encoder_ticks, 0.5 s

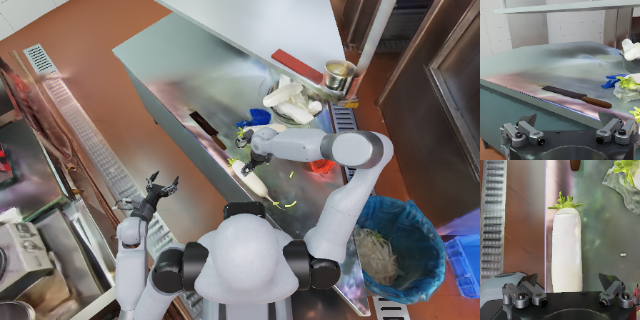R joints -101 -74 67 108 153 -41 10, 437 -42 147, 15 13 -98, 63 -78 0, 89. L joints 101 -62 -72 -136 -40 35 21, 413 320 183, 92 -26 -30, -28 -96 0, 90. Camera -135 -1 1221, 50 1 -86, -2 -100 -3
902,1211,2813,3274,3788,1577,2163,89,3194,1347,1233,499,1595,2446,2288,90

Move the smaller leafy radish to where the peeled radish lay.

done
